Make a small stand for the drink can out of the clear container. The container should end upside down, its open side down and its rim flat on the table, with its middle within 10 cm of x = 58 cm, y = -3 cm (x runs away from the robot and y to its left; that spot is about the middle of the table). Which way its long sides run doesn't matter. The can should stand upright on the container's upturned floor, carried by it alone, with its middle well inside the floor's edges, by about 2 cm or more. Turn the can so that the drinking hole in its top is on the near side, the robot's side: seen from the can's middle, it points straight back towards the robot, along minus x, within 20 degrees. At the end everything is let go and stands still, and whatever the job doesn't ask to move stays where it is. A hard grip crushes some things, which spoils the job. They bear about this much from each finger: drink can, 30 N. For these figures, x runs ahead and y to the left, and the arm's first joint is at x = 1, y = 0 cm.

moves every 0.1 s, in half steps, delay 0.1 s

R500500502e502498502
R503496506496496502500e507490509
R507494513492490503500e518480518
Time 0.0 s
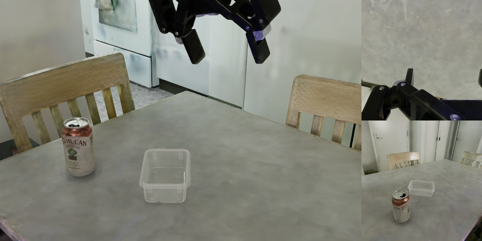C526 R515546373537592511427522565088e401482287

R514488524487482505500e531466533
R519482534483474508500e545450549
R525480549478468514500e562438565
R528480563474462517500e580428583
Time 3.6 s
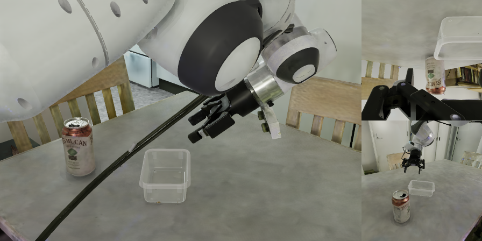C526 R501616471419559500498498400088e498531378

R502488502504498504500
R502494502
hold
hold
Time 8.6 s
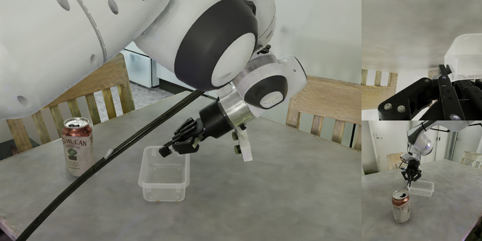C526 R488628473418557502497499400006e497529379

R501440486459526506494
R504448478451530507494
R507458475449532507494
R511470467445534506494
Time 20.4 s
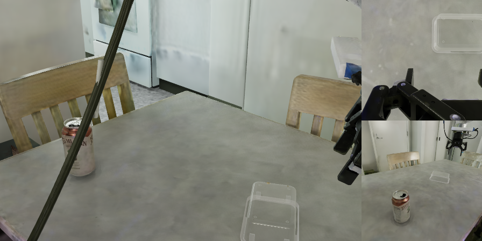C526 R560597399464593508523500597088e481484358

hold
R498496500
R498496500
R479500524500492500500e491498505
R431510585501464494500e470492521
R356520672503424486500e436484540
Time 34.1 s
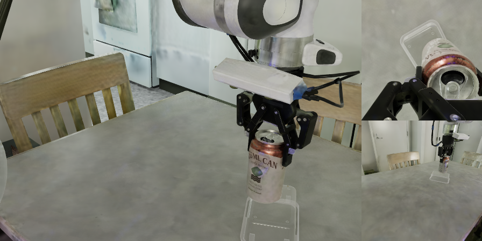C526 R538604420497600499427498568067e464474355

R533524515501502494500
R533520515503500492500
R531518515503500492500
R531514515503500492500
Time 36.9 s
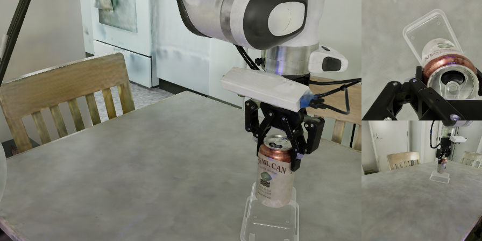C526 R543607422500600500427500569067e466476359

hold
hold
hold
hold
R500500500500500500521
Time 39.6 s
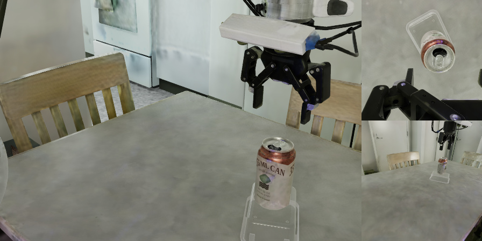C526 R541585421501600502426499567088e460469347

R506502503496504502500
R510502505
R510502505
R506502503
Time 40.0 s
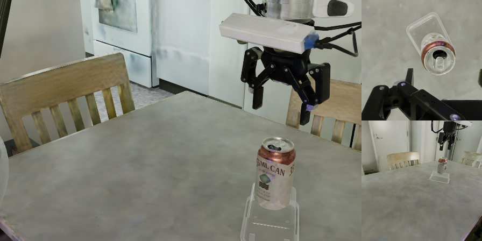C526 R542586421500600500427500569088e460470348

R504502502
hold
hold
hold
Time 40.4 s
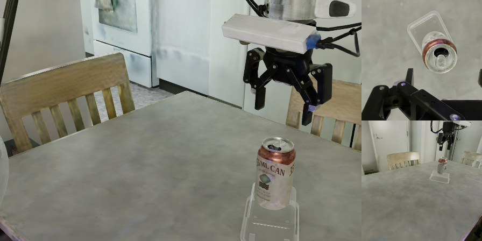C526 R542586422500600500427500569088e461470349

hold
hold
hold
hold
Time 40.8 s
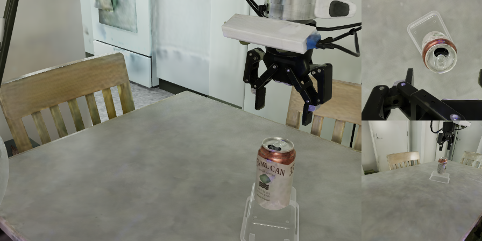C526 R543586422500600500427500569088e461470349

hold
hold
hold
hold
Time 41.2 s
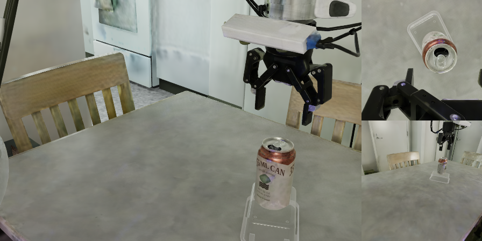C526 R543586422500600500427500569088e461470349

hold
hold
hold
hold
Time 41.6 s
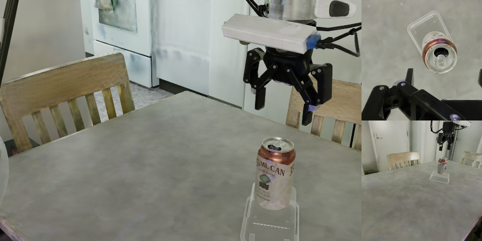C526 R543586422500600500427500569088e461470349

done
